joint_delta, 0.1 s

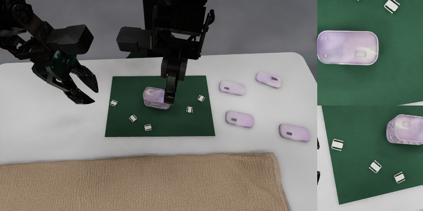R joints -69 -60 79 -114 -30 55 47, 431 -202 98, 6 32 -95, 98 -20 0, 30. L joints -89 18 -105 -101 29 66 -49, 421 25 79, 0 -1 -100, -97 24 0, 59. Camera 715 -23 559, -47 1 -88, 4 100 -1

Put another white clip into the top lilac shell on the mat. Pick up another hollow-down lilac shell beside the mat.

R494530489488485536488499 L485543482484490472492501
